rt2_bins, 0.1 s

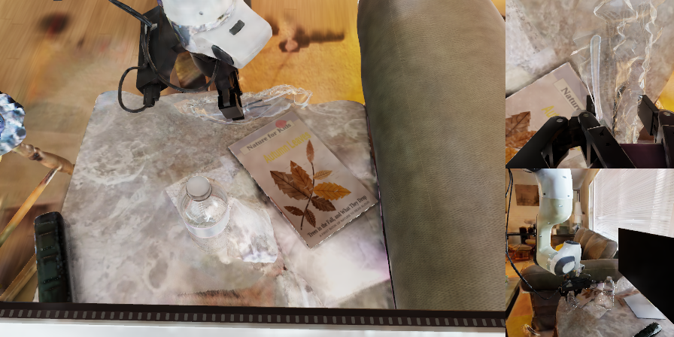R 411 141 68, -3 18 -98, -100 -6 2, 47. Camera 806 152 575, -46 2 -89, 4 100 0

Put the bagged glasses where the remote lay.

0 126 124 128 128 128 114 237
